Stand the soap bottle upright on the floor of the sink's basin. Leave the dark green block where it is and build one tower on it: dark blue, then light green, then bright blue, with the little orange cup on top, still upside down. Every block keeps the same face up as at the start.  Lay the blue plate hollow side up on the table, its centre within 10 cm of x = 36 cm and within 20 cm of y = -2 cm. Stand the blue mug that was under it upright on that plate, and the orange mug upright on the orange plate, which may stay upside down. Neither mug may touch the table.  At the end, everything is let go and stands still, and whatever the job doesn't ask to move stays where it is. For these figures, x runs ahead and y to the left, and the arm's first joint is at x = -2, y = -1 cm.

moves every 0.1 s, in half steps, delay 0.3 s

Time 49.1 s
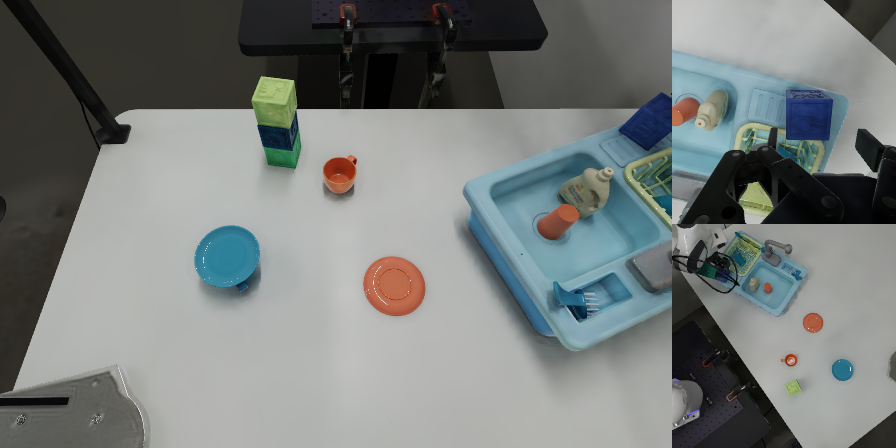C562 R622590349500600500581501559077e566449419

hold
R500520500
R497542500
R499540498
R502548496
R507546493
R510544493
R511540495498502494500
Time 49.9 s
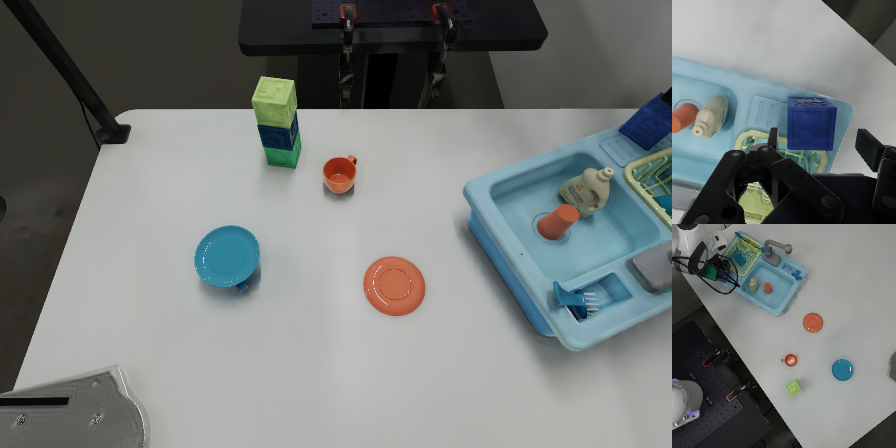C562 R621594350497600501581502559077e567451418

R514534495500502493500
R514524495499502491500
R515520497499502491500
R515520497499502491500
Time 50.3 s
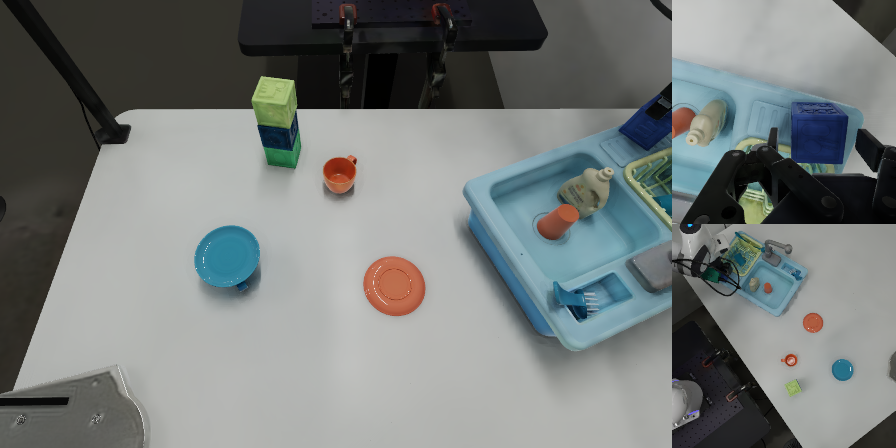C562 R620600350496600500581503559077e570454416

R513520498499502491500
R513522498499502491500
R513518498500502490500
R513514498500502490500
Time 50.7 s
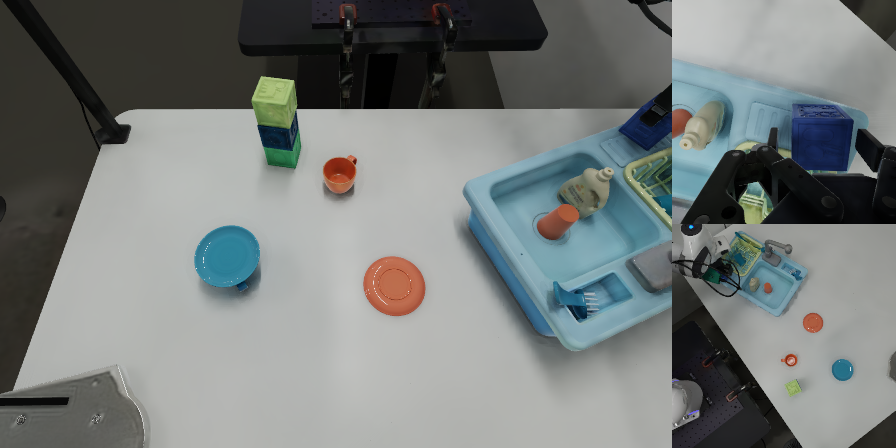C562 R620603349496600500581503559077e572455415

R513508498500502490500
R512504496499500491500
R512502496499500491500
R513502498499500491500
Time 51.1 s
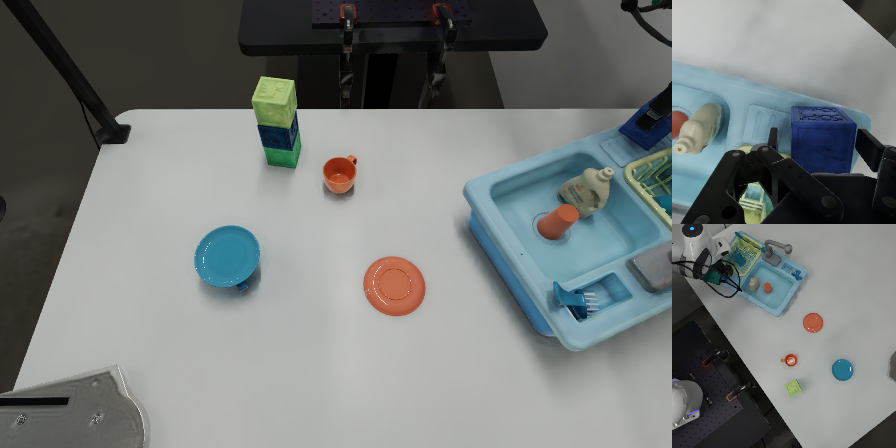C562 R620605349496600500581503559077e572457414

R509504499500500493500
R503504500501498494460
R498502501500498497460
R497500502500498500460
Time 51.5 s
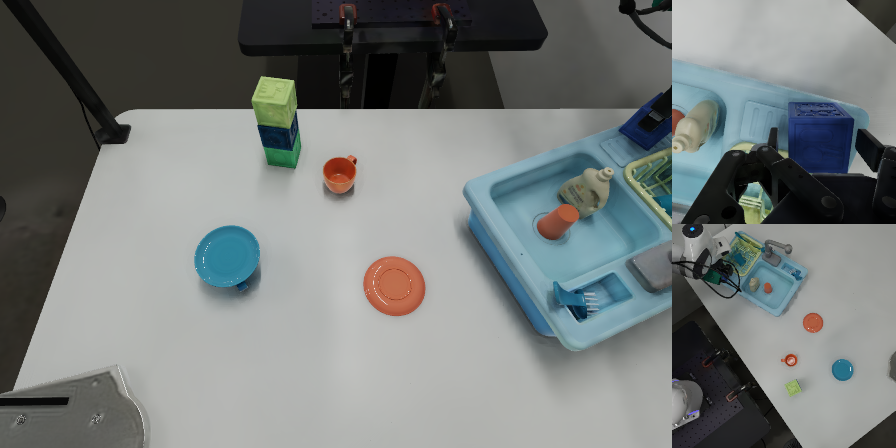C562 R622605349498600500582502558077e572457413

R498498504500498500460
R498498504500500500460
R498498504500500500460
R499498506500500500460
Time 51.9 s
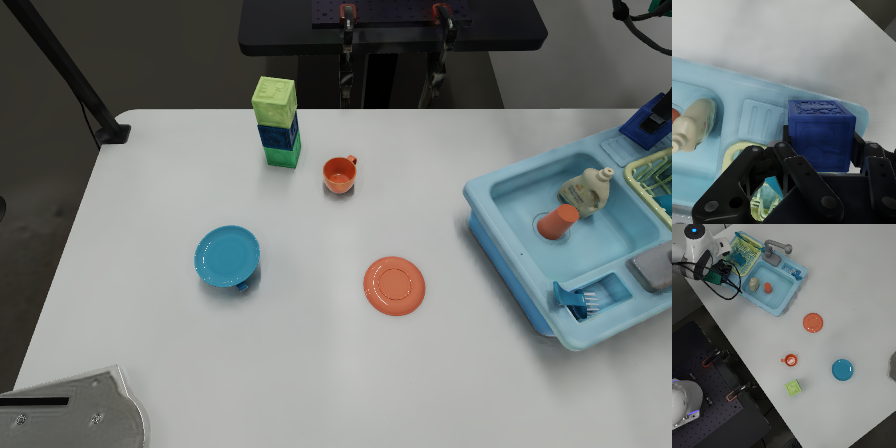C562 R622606348500600500581500558050e572457412

R498498504500500500460
R498498504
R498498504
R498498504
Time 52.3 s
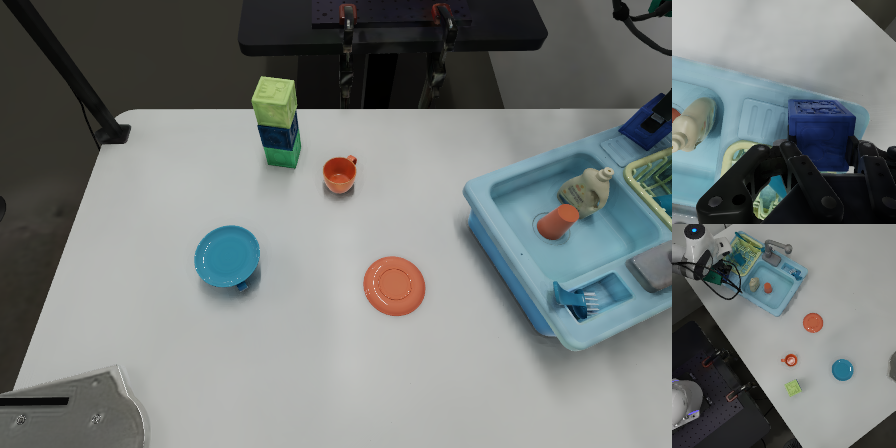C562 R622606348500600500581500558045e572457412

R498498504
R498498504
R498498504
R498498504
R491476504
R481456504501504502490
R449428505501510502490
R416402504501516502490
R398402505501520502490
R394408510501520502490
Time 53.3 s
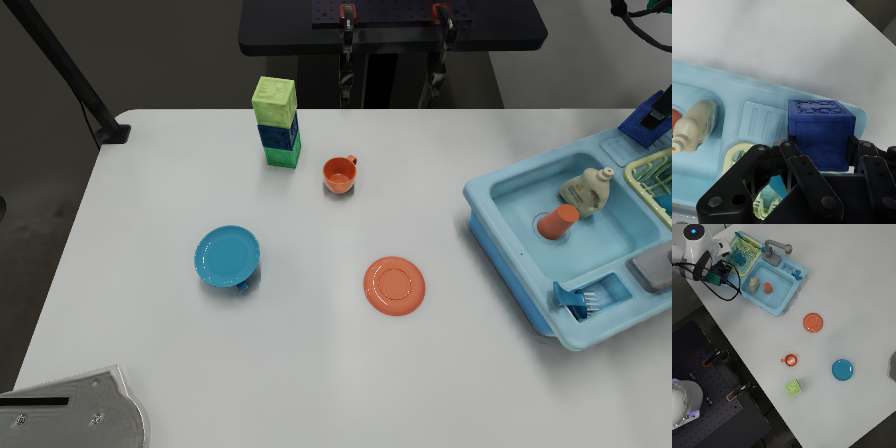C562 R621604349500600499581500558045e570455414

R423434514502516503490
R426450514502514503490
R423458509502516503490
R409464504502518503490
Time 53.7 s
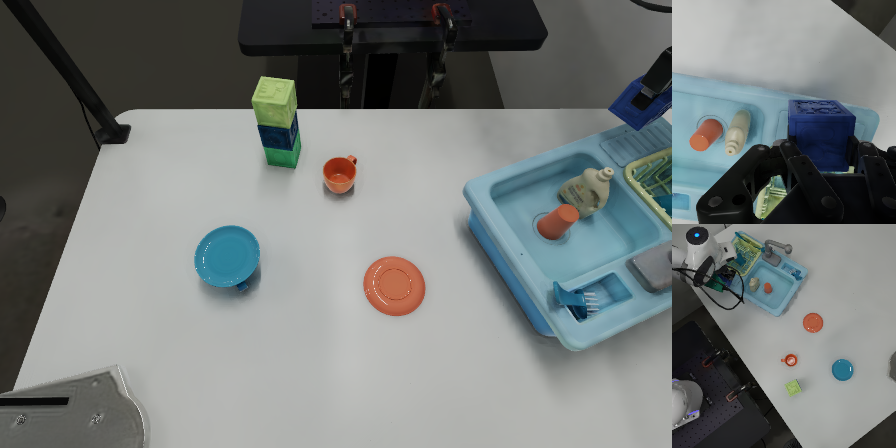C562 R609593349501600499585500552045e562447419

R400464501501518504490
R394468500501518504490
R394470500500518503490
R396474499500518503490
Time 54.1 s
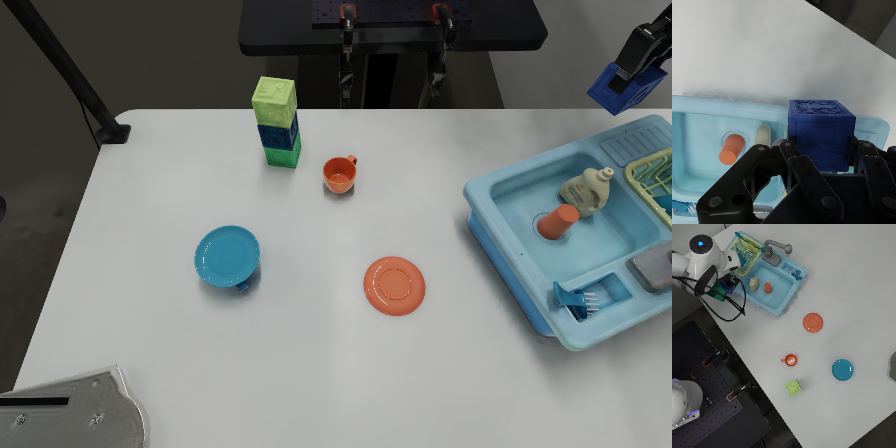C562 R598589351501600500589499546045e555442423

R397478498498516501490
R399480494497516502490
R398482492496514501490
R399482490494514502490
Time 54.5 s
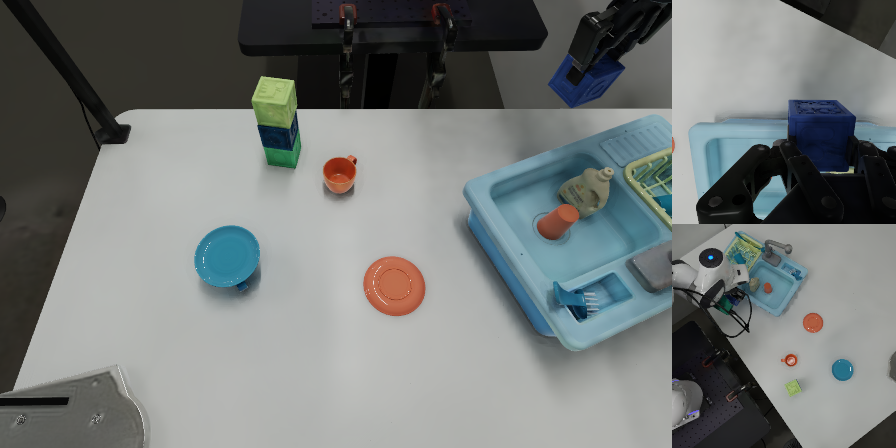C562 R583587352500600502592499538045e548439425

R399484490494514502490
R399482490496514501490
R399482490496514501490
R399482487494512499490
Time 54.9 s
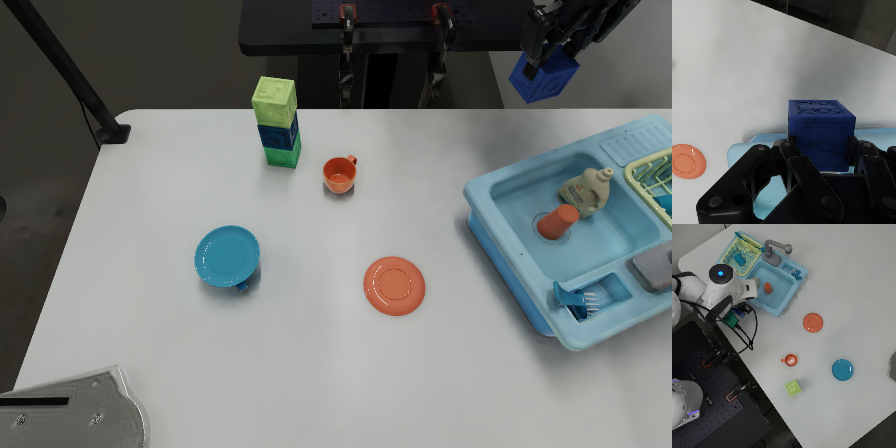C562 R568587354500600502595500530045e542437427

R398482485493512500490
R396482486494512502490
R396482486494512502490
R396482486496514501490
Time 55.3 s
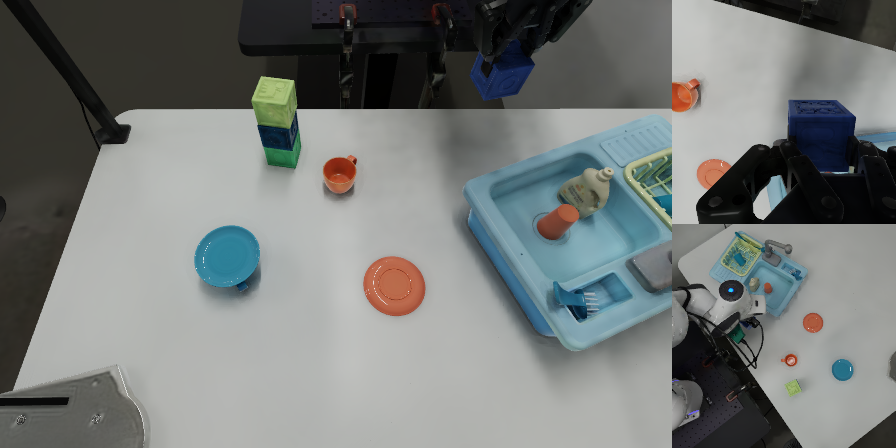C562 R553587355500600502597499523045e536435429

R395482485496514501490
R395484485494514502490
R392484484494512502490
R392484484494512502490
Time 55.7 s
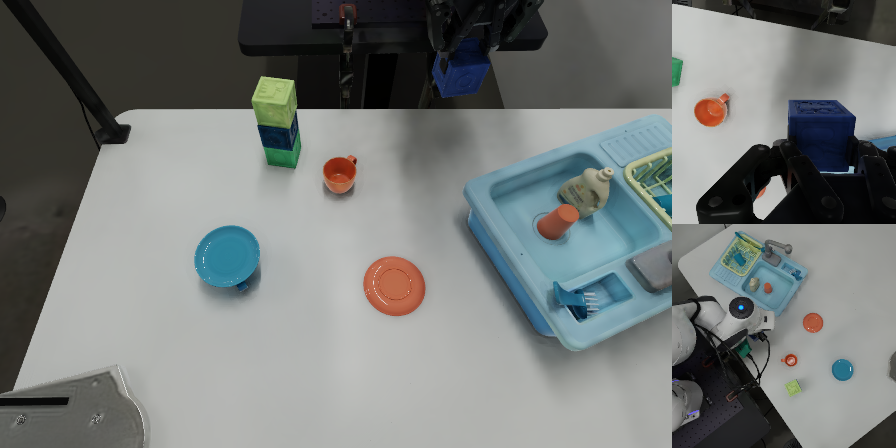C562 R539587356500600502599499515045e531435430

R392484484494512502490
R389484484494512502490
R389484484494514502490
R388484485495514504490
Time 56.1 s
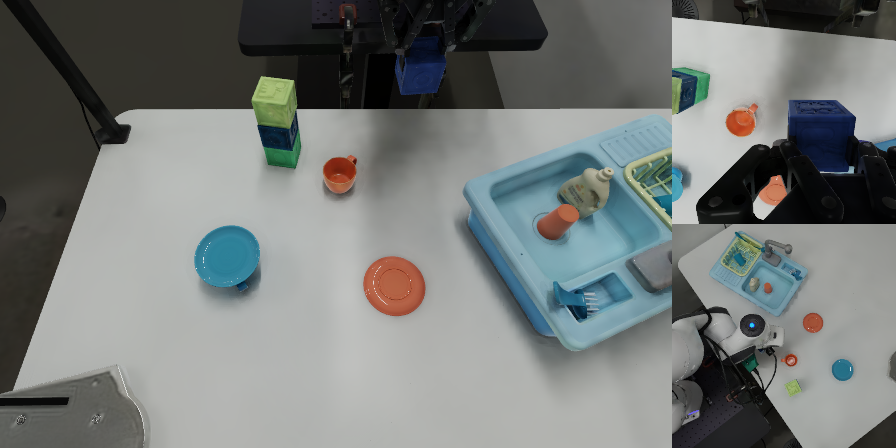C562 R525587357501600502600499508045e527434431

R387484483495514504490
R387484481495514504490
R385484477495514504490
R381486475495514504490
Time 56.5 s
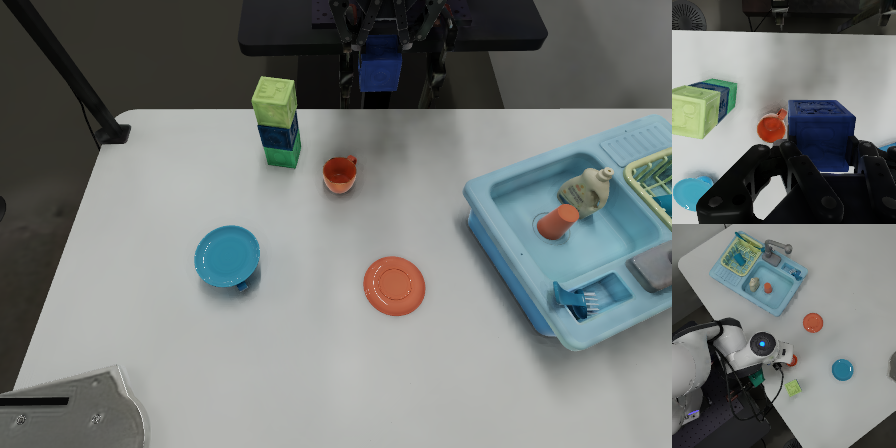C562 R510587358501600502600499500045e524434431

R378488475498514504490
R375494477499512506490
R379498477502512506490
R400500478503508508490
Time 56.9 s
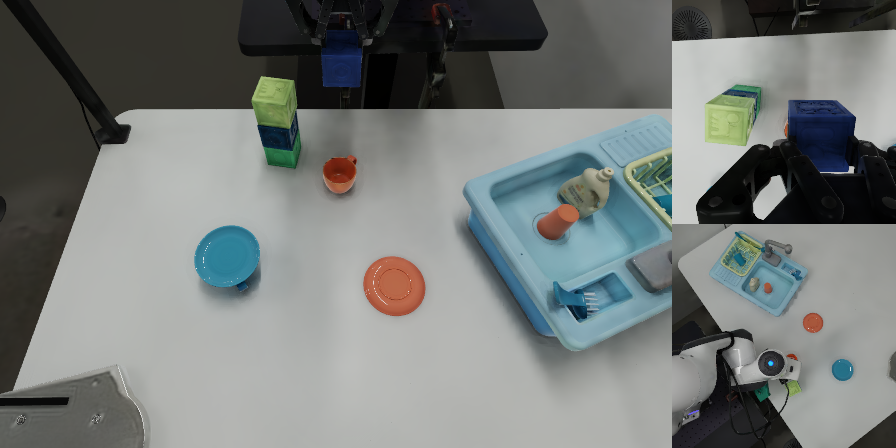C562 R497586359502600500600498493045e521434432

R412504477505508506490
R423508479505508506490
R429508480504508505490
R433508479504506505490
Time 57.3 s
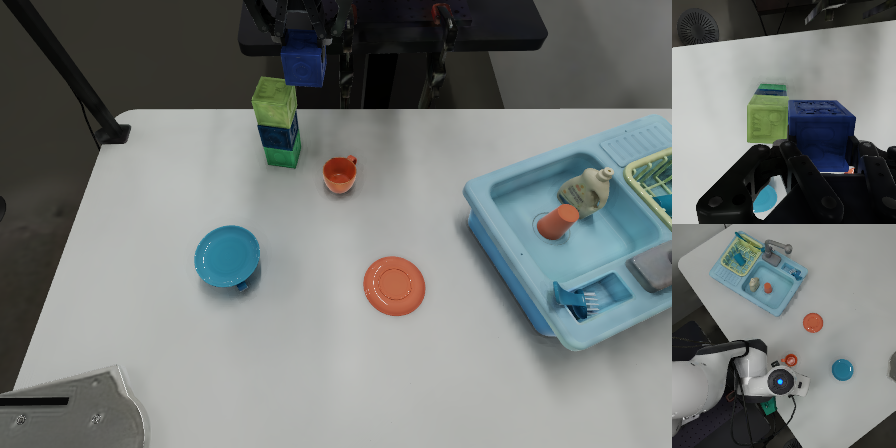C562 R485586359502600498599498487045e520435428

R442506478504506505490
R451502476504504505490
R461506474
R467510475
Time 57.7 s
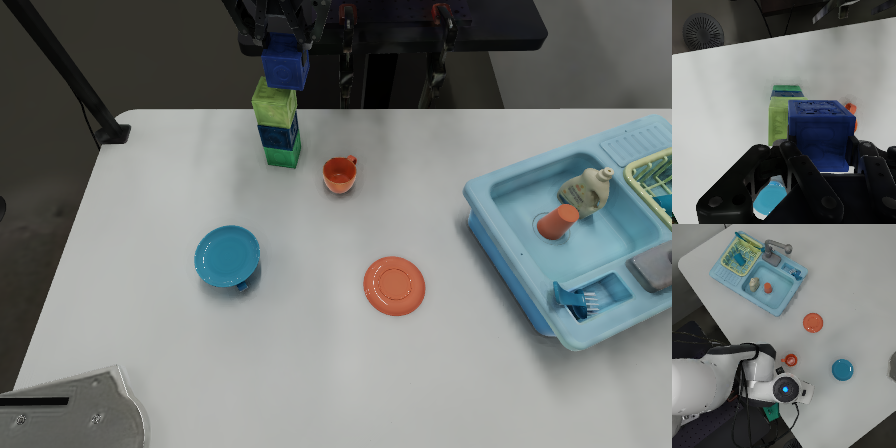C562 R478588360501600498599498483045e521437424

R470512475
R468516476
R467512475
R466506473
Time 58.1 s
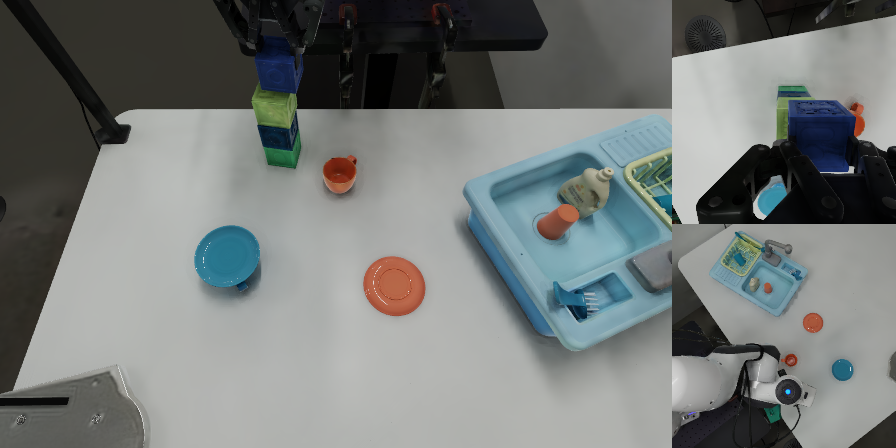C562 R476590360501600499598499482045e521438421

R467500472
R470498472
R470496472
R470496472
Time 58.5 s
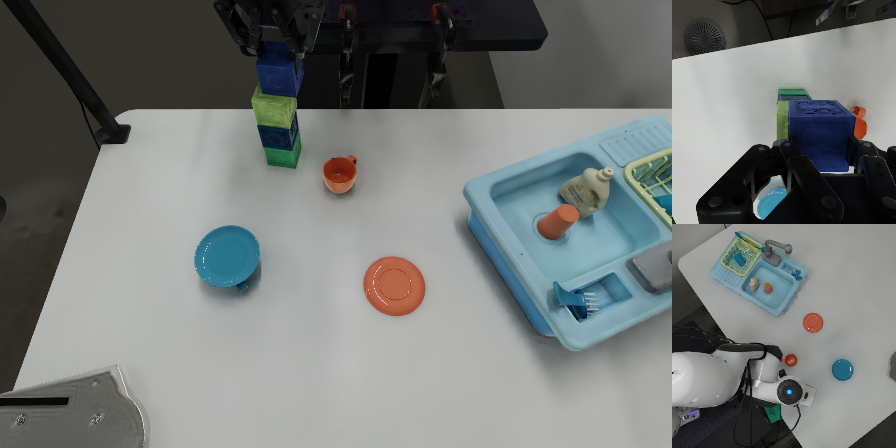C562 R476592360502600500598498482045e522439419

R474498477
R482500486
R493502493
hold
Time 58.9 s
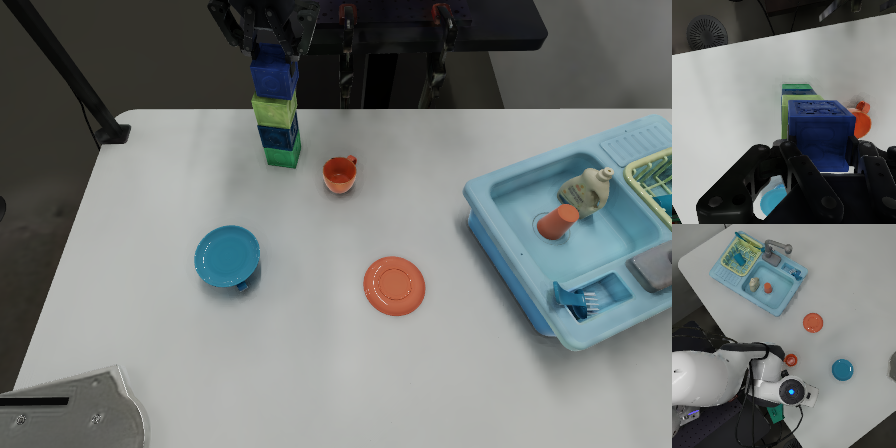C562 R474591358500600499598500482045e522439417

R504500502
R505498504
R505498504
R505498504
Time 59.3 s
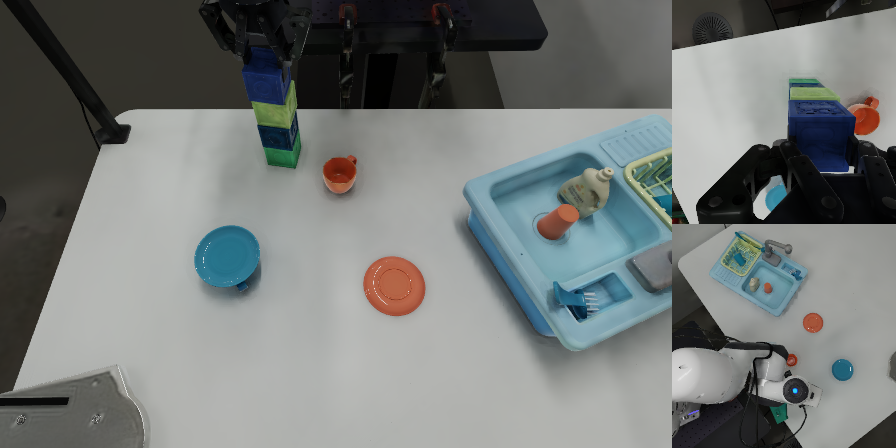C562 R472592356499600500598501482045e522440415

R505498504
R505498504
R505496504
R504496502
R504496502
R503496500
R503496500
R503496500499500498526
R503496500499500498526
R501496502499500498526
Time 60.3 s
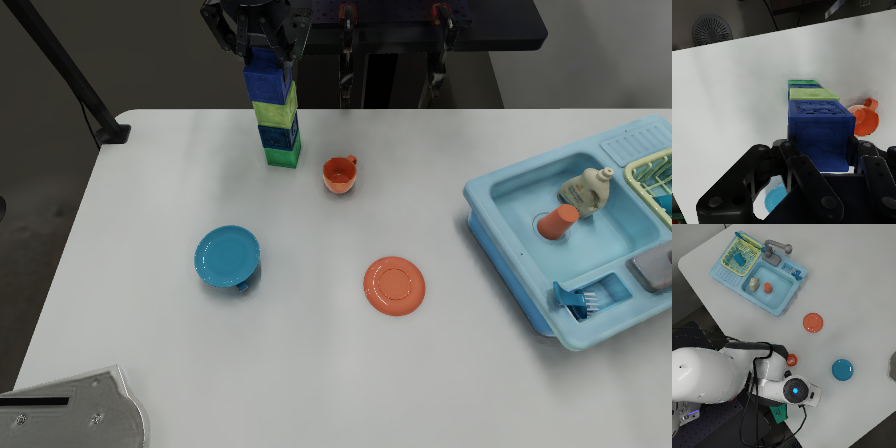C562 R472592357499600500598501482045e522440415

R501496502499500498520
R501476502500500500510
R500456503
R510430500500502500500
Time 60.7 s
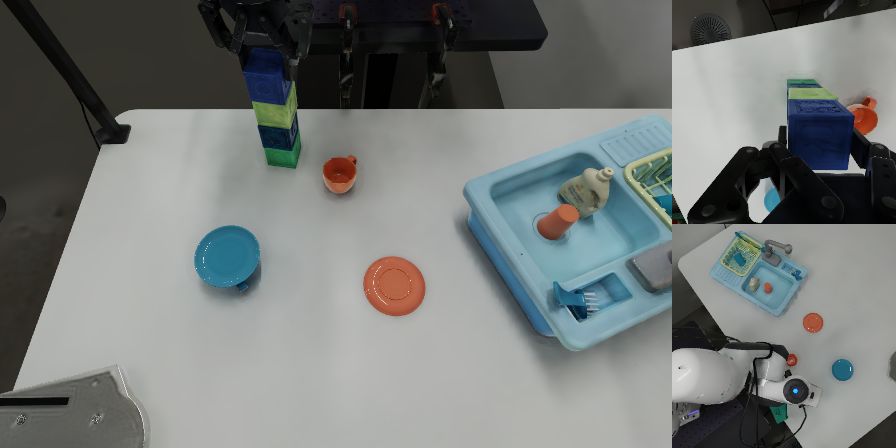C562 R472591356500600500598500482065e522440416

R524410495
R553436484497508500500
R577466476497510500500
R590500474500510500500
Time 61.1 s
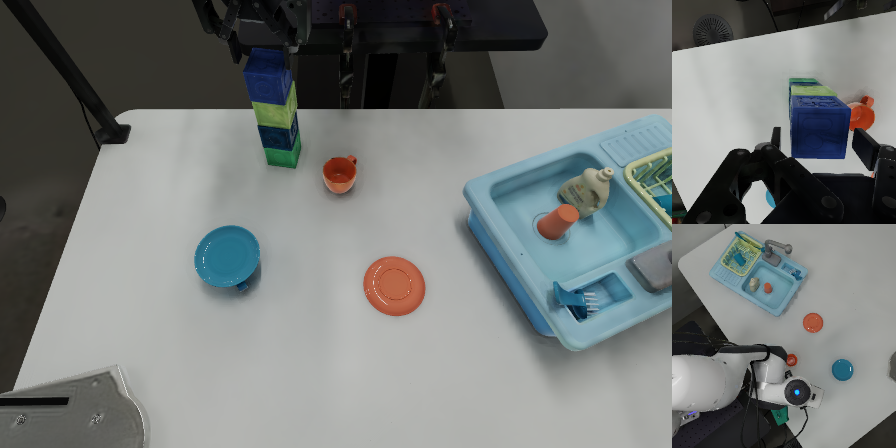C562 R471586356500600501598501483071e521438421

R590520474502508503500
R586530469505508506500
R583532464503510508500
R579534460500512507500
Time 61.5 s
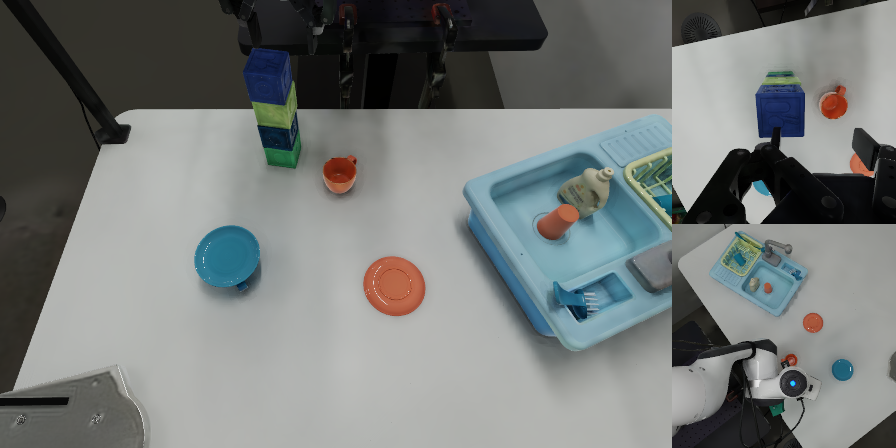C562 R482579353503600498598497480071e519435431

R575538458501512509500
R573542457500512510500
R570542454500512510500
R569542452500512510500
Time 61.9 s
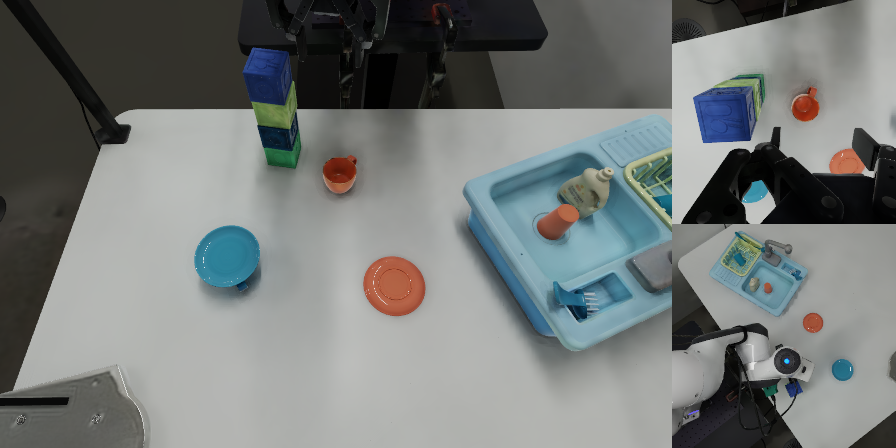C562 R497581349504600500597496477071e523435429

R568542448500512510500
R569542445498512511500
R570544444499512513500
R572544446499512513495
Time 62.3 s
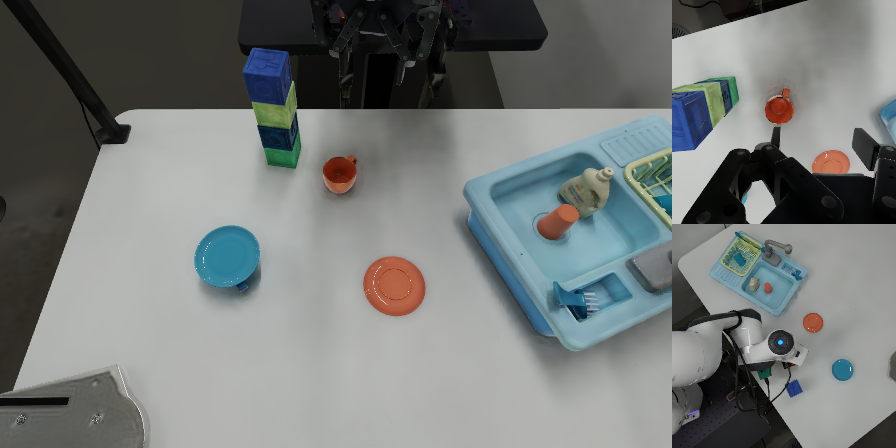C562 R510584345505600500596495473071e528436425

R573546444498512511495
R574546446498512511500
R574548446500512510500
R574548446500512510500
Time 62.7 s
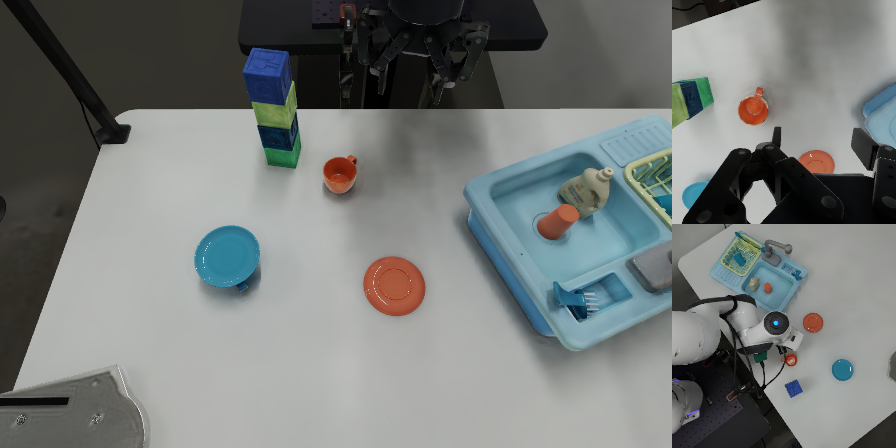C562 R523587340504600501595496470068e534438420

R577550446499512508500
R578550448499512508500
R580552450499512508500
R581552448500512510500
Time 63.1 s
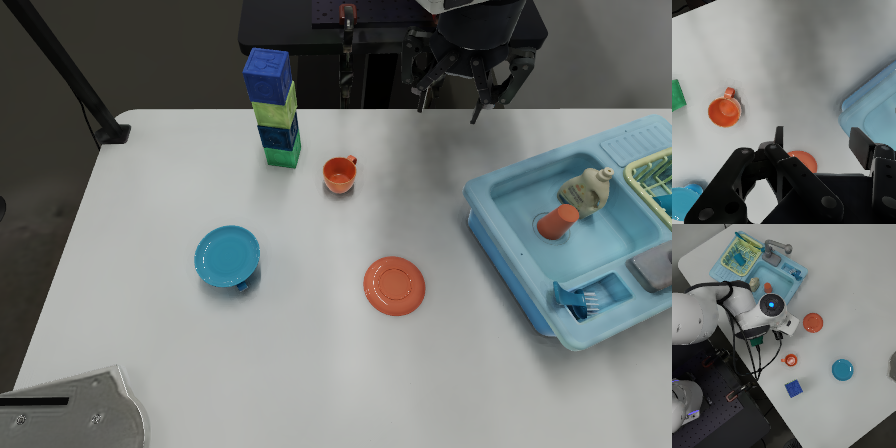C562 R535590335504600500594497466066e540441415

R582554450500512510500
R584554452500512507500
R585556453500512507500
R586556455502512506500
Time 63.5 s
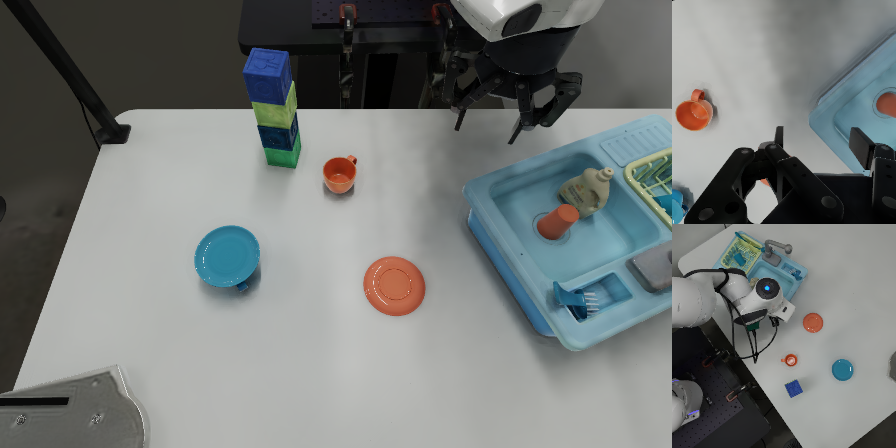C562 R547593329503600500593497462066e547445411

R586556455503512508500
R588556458505512506500
R585556461505512506500
R562552470502510506500
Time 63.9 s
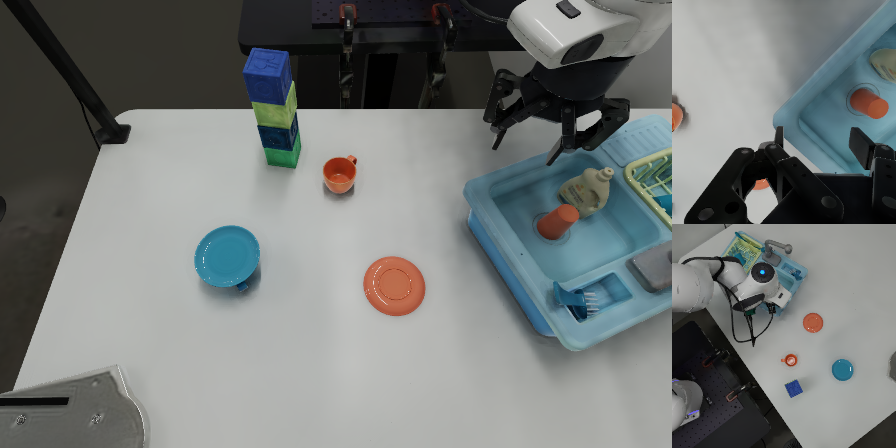C562 R560596324502600499591497459066e554450408

R554552473502510506495
R548550478504508505495
R546546479504508505500
R543544481504508505500
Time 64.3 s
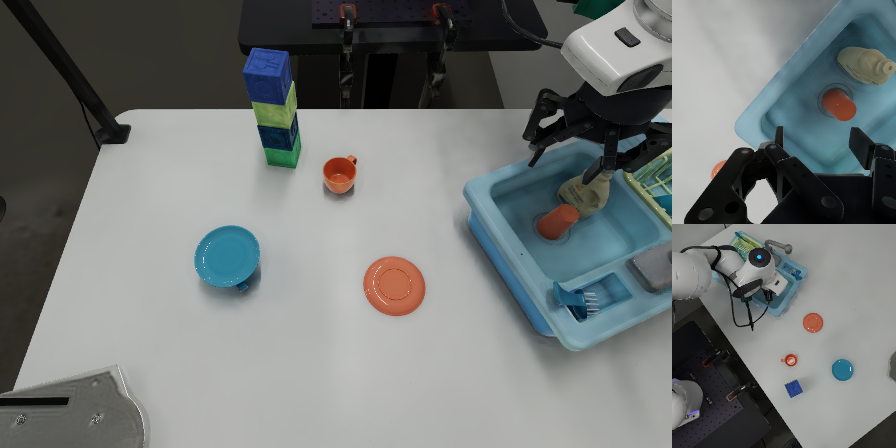C562 R571599319502600499590498456066e560454405

R533542488504508505500
R529542492504506505500
R525542494504506505500
R525540494504506505500
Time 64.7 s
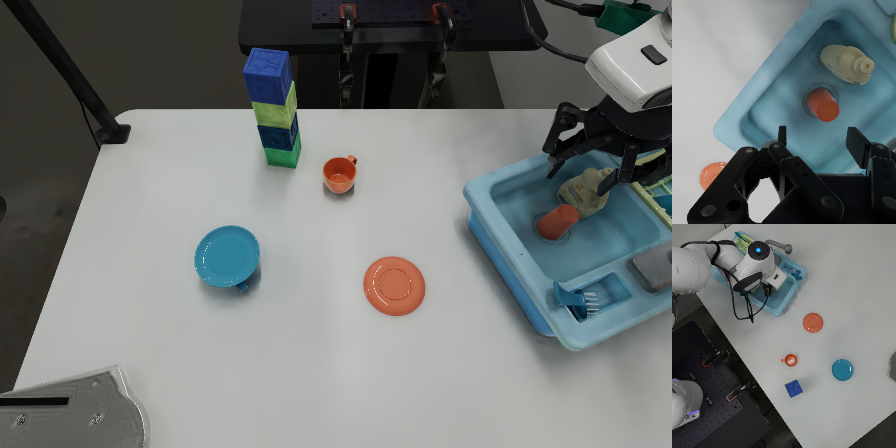C562 R577601316502600499589498454061e563458403

R526540496504506505500
R528540494504506505500
R528542494504506505500
R522540496502506506500
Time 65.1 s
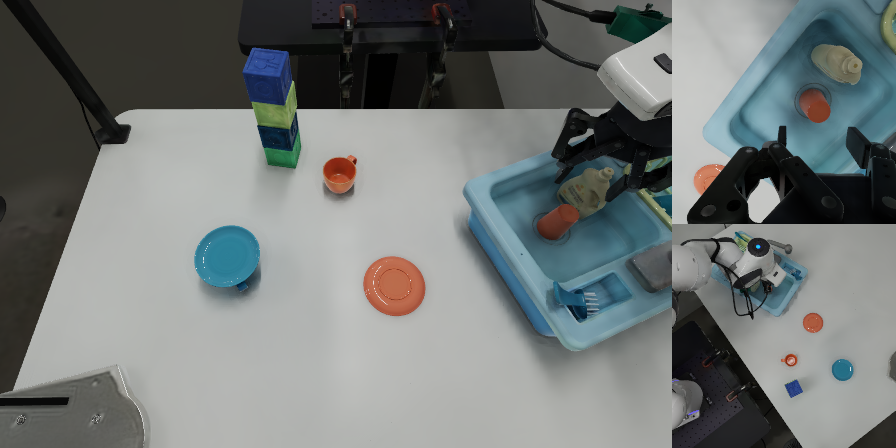C562 R580601314502600499588498453061e564459403

R517540500502504506500
R511538502504504505500
R510536503504504505500
R507536503504504505500
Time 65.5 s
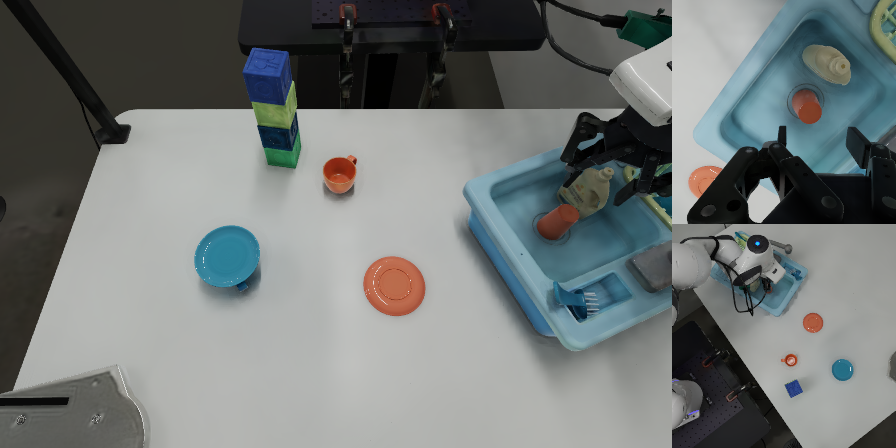C562 R582602313502600499588498452061e565461402

R507534503504504505500
R507532503502504506500
R506524501
R504514499
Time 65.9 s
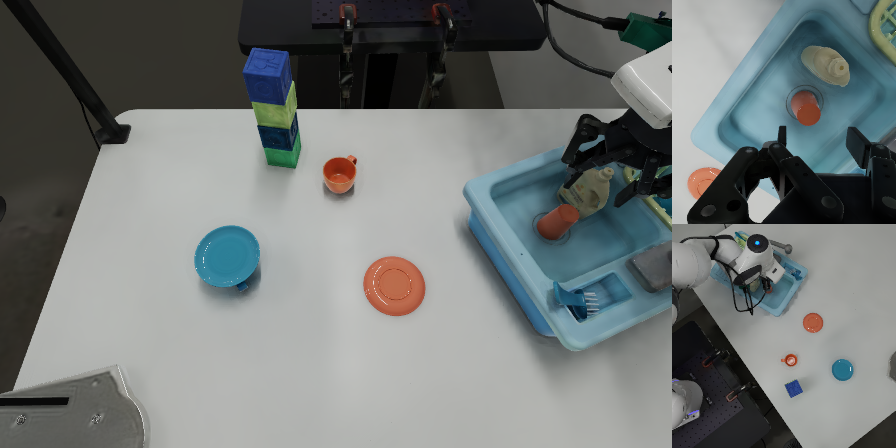C562 R583603313502600499588498452061e566462402

hold
R495494496
R493490497
R493492500
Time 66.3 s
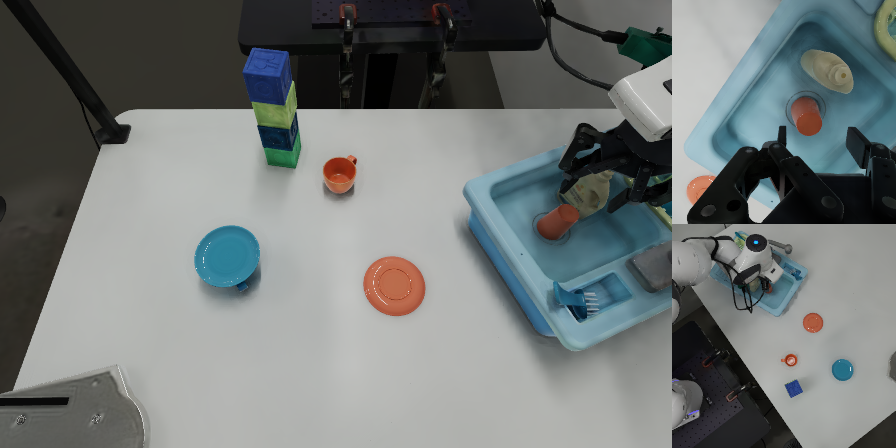C562 R584608314499600501587501451061e569465401

R495492504
R498494504
R499494506
R499494506
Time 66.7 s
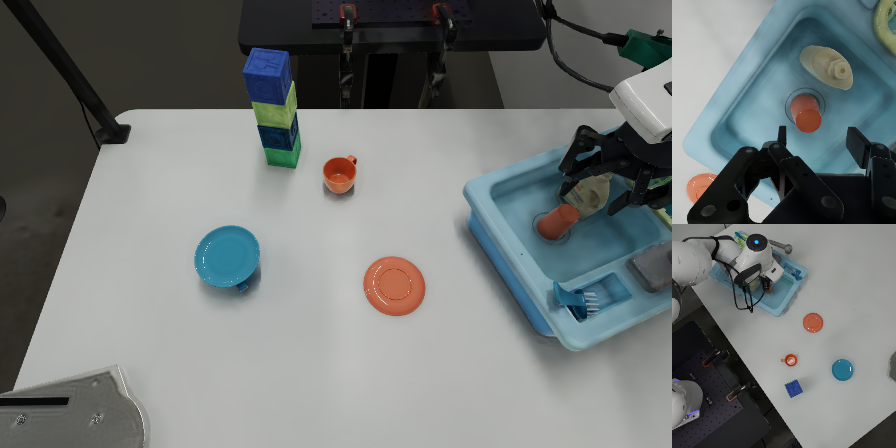C562 R584607313499600500587501450061e569465400

R499494506
R499494506
R499496506
R497498507
R497500507
R497500507
R498500504
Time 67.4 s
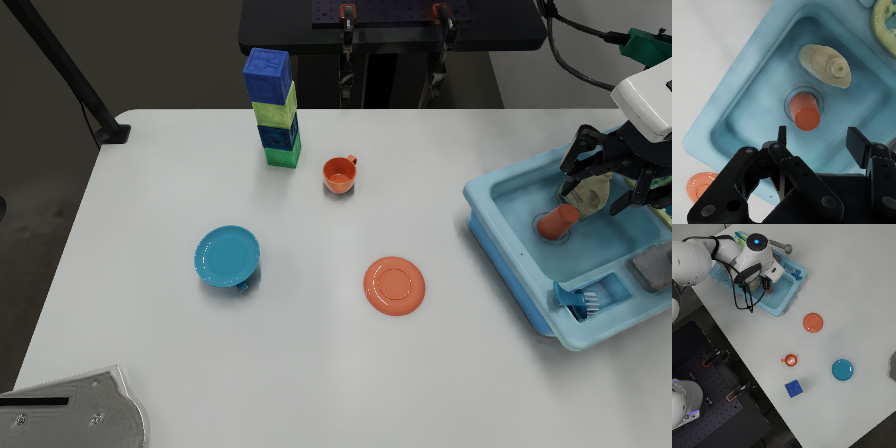C562 R584607313499600500587500450061e569465401

hold
hold
hold
hold
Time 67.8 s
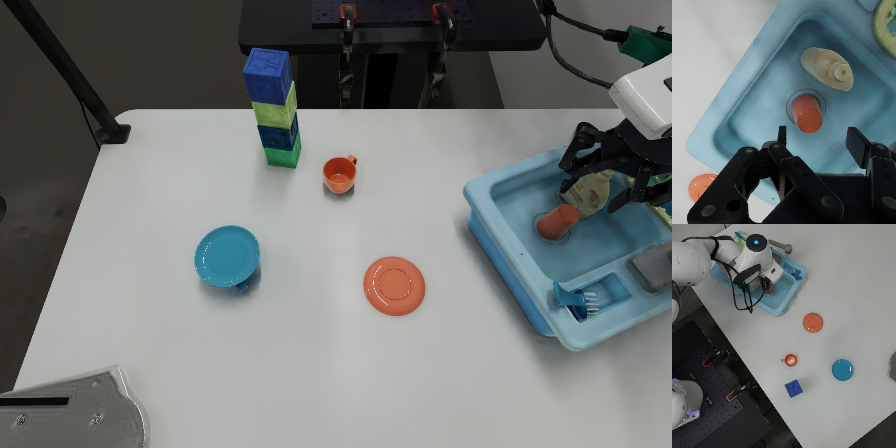C562 R583607314499600500587501450061e568464401

R499520498
R499542498
R500558497
R503568493
R503570488
R506564481
R507556475496500495500
